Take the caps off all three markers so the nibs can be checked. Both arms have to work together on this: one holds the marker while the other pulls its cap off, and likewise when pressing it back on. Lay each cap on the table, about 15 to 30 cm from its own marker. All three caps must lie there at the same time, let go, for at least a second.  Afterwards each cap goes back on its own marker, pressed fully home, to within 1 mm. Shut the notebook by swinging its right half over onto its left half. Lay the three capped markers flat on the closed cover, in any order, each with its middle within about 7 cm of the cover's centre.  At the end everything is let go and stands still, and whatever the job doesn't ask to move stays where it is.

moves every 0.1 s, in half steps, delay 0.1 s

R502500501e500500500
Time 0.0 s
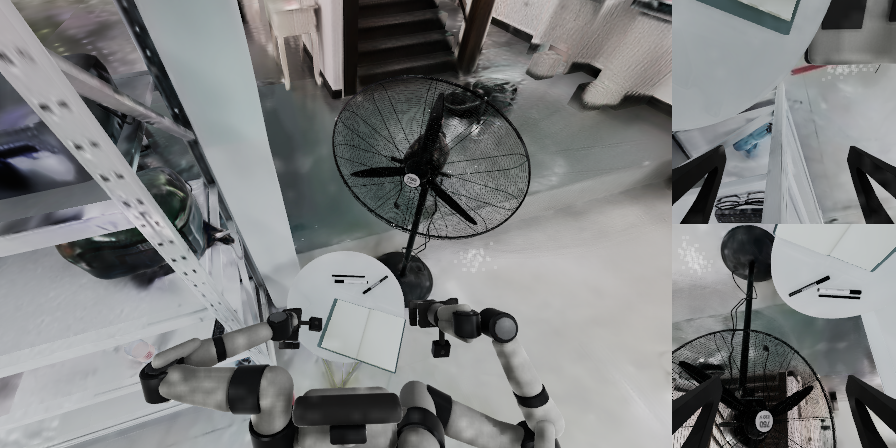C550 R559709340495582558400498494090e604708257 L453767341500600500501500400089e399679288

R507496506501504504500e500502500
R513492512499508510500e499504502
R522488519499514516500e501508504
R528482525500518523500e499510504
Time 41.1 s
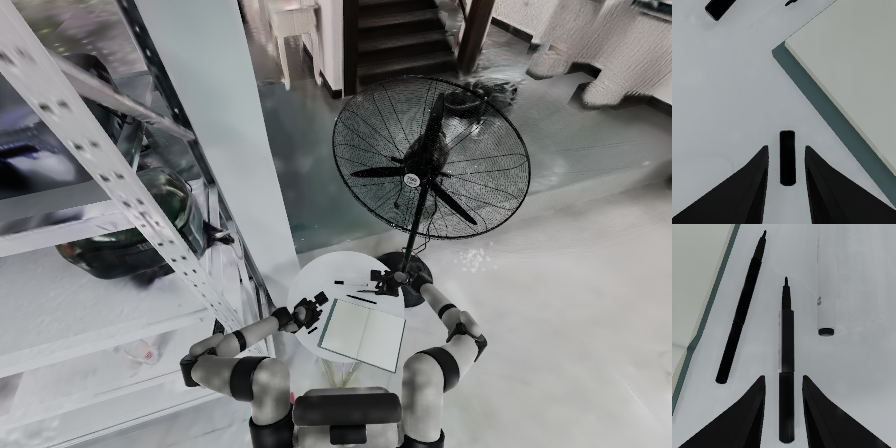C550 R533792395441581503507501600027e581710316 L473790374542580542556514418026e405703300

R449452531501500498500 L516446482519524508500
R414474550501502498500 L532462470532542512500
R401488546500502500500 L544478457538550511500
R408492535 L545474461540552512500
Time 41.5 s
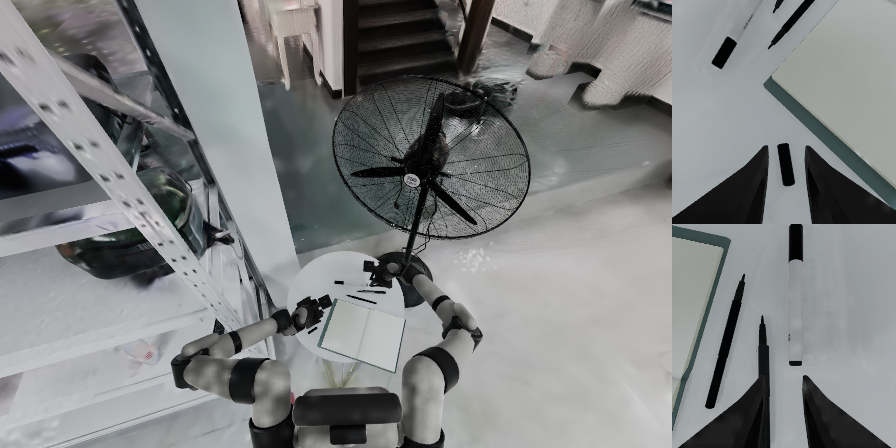C550 R524785402443582505509500600027e577707319 L478781370547575546537531412026e403697298

R450504527 L542468471539548509500
R477514520 L537470473535542508500
R489520509 L525480478525530507500
R494518505 L518486482517522505500
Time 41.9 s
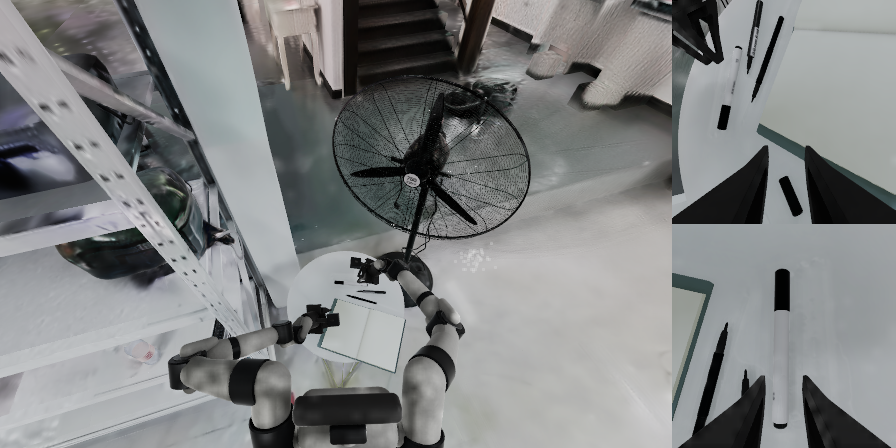C550 R514786406443582506510500600027e569710324 L487776364558567547506554416026e403695297

R494516498 L511488493512514503500
R497514497 L506492493508508502500
R498508499 L504494495504504501500
R498504501 L504496495
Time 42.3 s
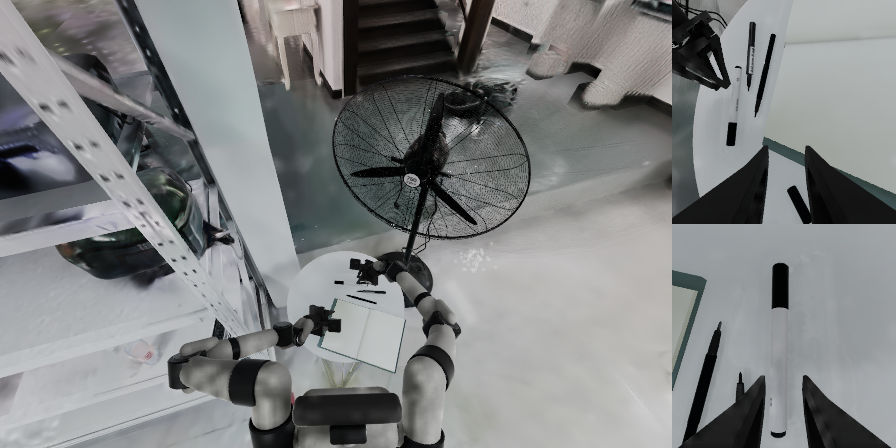C550 R514789406443582505510500600027e567711324 L489775362560565547497560420026e403694297

L503494497
L501496498
L501496498
L501496498
hold
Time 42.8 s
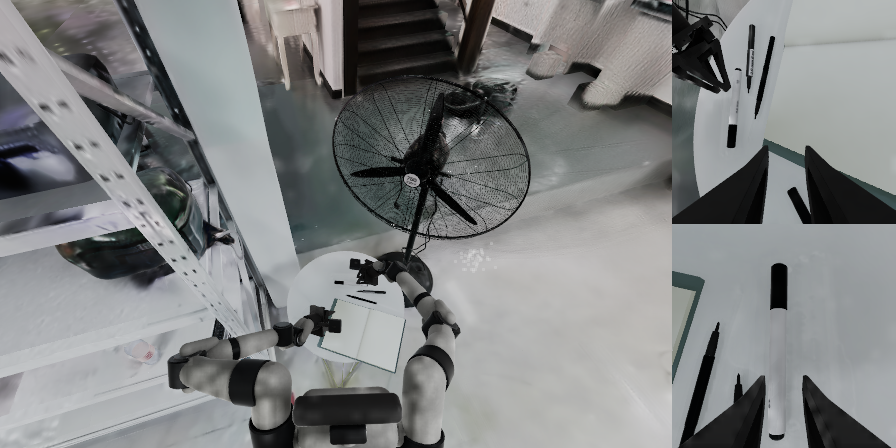C550 R514790407443582506510500600027e567712324 L489774362561565547496561421026e403694297

hold
hold
hold
hold
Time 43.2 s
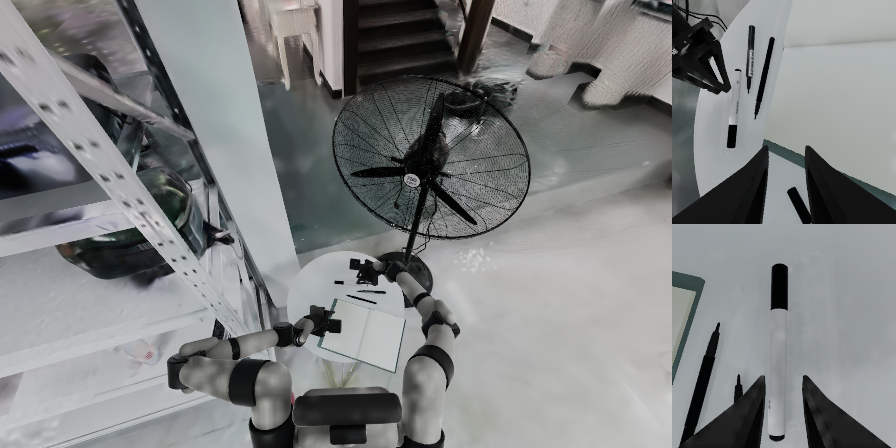C550 R514790406443582505509500600027e567712324 L489774362561565547496561421026e403694296

hold
R499506496500502500500
R498510491
R498520491
R504528493
R503526497
R498520499
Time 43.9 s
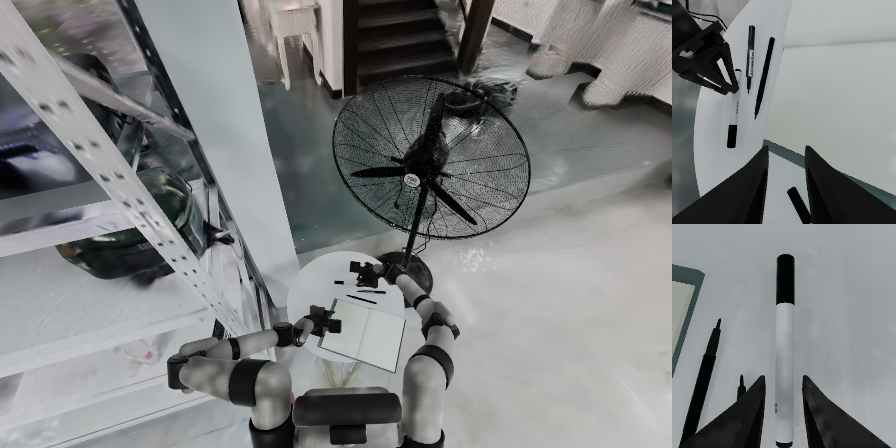C550 R514794405443582505510501600027e567713324 L489774362561565547496561421026e403694296

R494508505
R497506503
R501506502
R501506502
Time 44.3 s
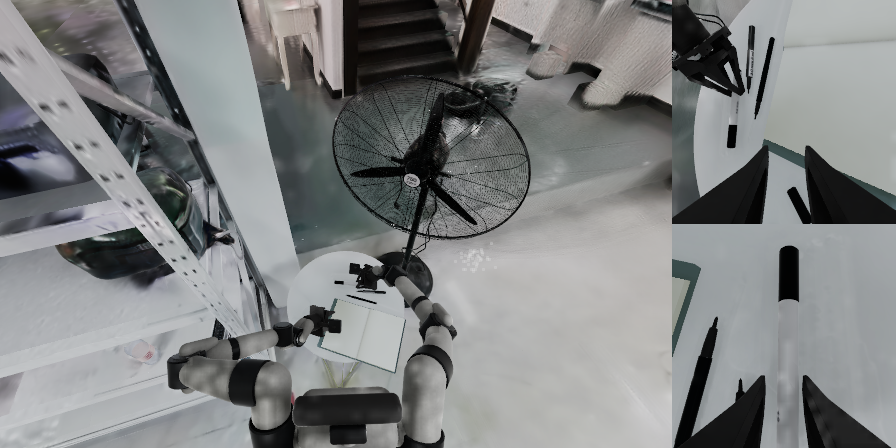C550 R513796405443582505509501600027e565715324 L489774362561565547496561421026e403694296

hold
hold
hold
hold
hold
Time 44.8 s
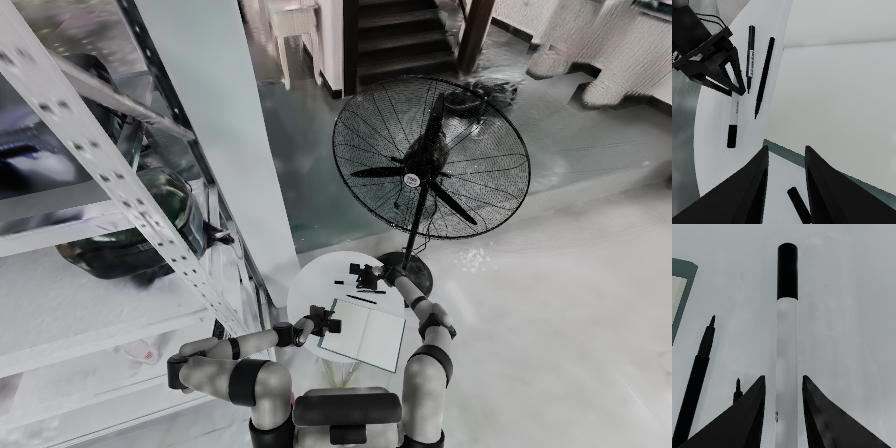C550 R513796405443582505510500600027e565715324 L489774362561565547496561421026e403694296

hold
R500500500500502500474 L500500500502500501510
R500500500500502500474 L500500500502500501510
R503498497500500500486 L500500500500500500506
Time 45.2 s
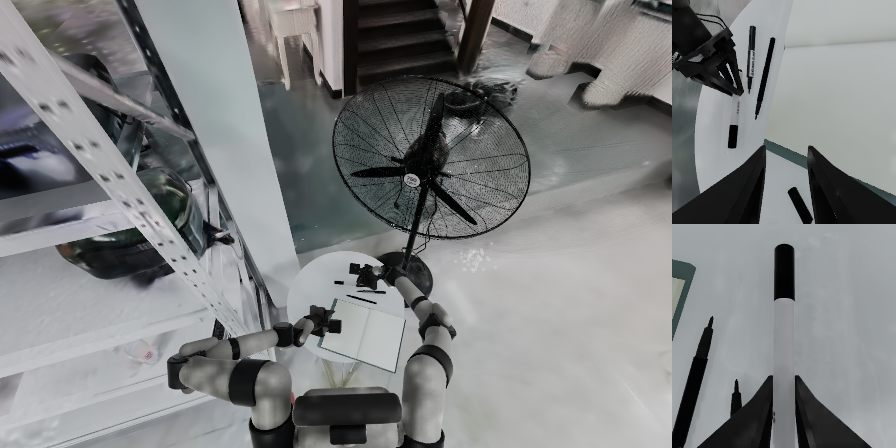C550 R513796405443582506510500599015e565715324 L489774362561564547496561421032e403694296

R503498497500500500487
R502498499500500500487
hold
hold
